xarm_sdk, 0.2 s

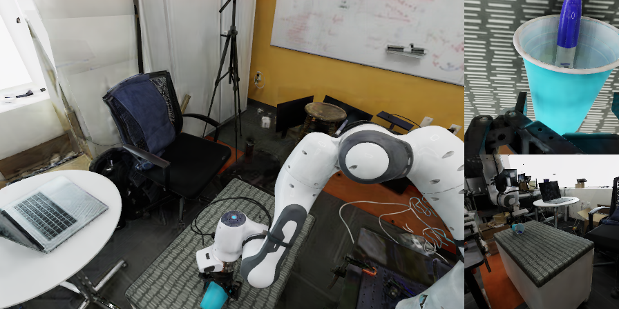R 536 181 60, -2 24 -97, -100 -4 1, 88. Camera 360 471 951, 38 -68 -62, -85 -52 6
arm.set_servo_cartesian([535.8, 181.2, 59.6, 179.5, 13.8, -87.6])
arm.set_gripper_position(850)

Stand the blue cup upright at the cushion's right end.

arm.set_servo_cartesian([540.8, 183.8, 37.9, 179.9, 13.6, -87.6])
